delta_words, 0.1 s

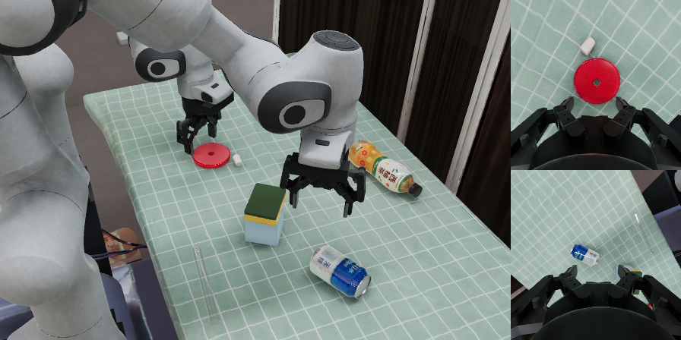R 118 701 753, 0 100 0, -97 0 26, 85. L -138 873 1178, 1 100 -2, -57 0 -82, 85. Camera 901, 0 63 77, 100 0 0

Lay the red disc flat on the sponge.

R right 0 open 1 L left 16 up 14 away 1 tipaway 1 cw 1 tipleft 1 open 1
